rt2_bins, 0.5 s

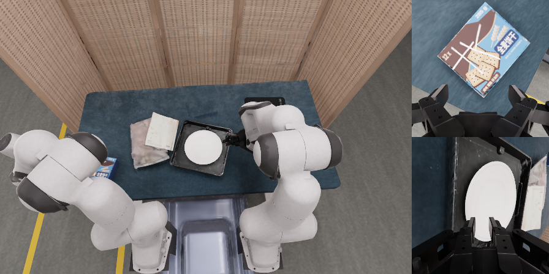R 438 -116 93, 9 67 -73, 9 73 68, 21. L 297 635 145, 10 -20 -97, -87 -48 1, 85. Camera -126 -23 1209, 47 1 -88, -1 -100 -2

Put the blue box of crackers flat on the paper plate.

0 125 160 150 118 114 160 33 113 134 96 125 128 136 0
